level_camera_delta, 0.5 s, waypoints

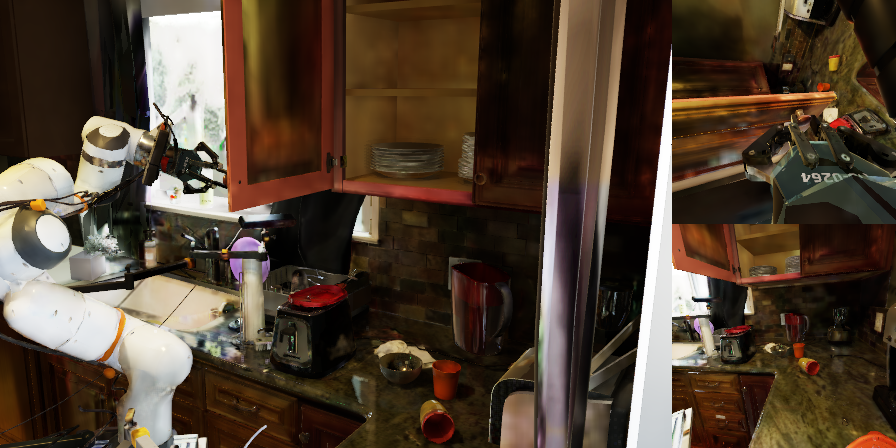R -271 226 1522, 94 34 1, -34 94 0, 30. Camera 810, 0 22 98, 100 0 0

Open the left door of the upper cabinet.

R493498509500499500470
